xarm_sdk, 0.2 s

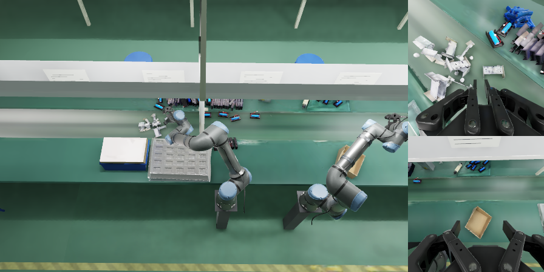R 307 -655 510, 46 1 -89, 0 -100 -1, 87. L 648 768 71, 39 38 -84, 70 -71 0, 18. Camera -759 472 2286, 50 0 -87, 1 -100 1
right.set_servo_cartesian([306.9, -654.6, 509.7, -179.1, -27.6, -0.5])
right.set_gripper_position(847)
left.set_servo_cartesian([647.8, 768.0, 70.7, -179.9, -33.1, 44.7])
left.set_gripper_position(176)

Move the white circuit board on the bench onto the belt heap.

right.set_servo_cartesian([306.8, -654.7, 509.9, -179.1, -27.7, -0.5])
right.set_gripper_position(848)
left.set_servo_cartesian([639.3, 773.7, 85.8, -180.1, -32.6, 44.5])
left.set_gripper_position(174)
